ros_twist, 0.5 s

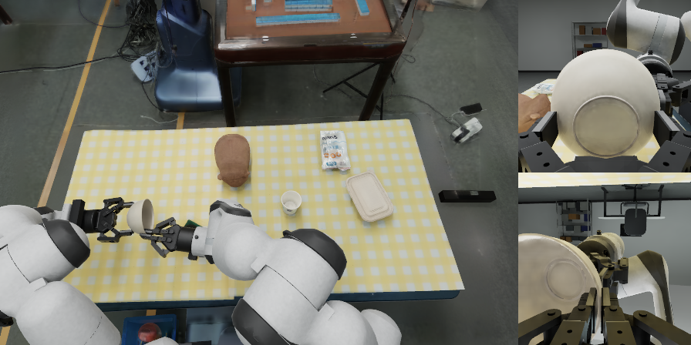R 382 292 184, 21 98 0, -98 21 1, 4. L 438 343 182, 0 -100 0, -100 0 0, 81. Camera 79 -49 1147, 45 -2 -89, -7 -100 -1

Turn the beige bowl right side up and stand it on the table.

right_twist: {linear: {x: -0.002, y: -0.015, z: -0.005}, angular: {x: -0.08, y: -0.05, z: 0.06}}
right_gripper: {position: 0.000}
left_twist: {linear: {x: 0.006, y: 0.089, z: 0.016}, angular: {x: 0.10, y: 0.00, z: -0.01}}
left_gripper: {position: 0.085}
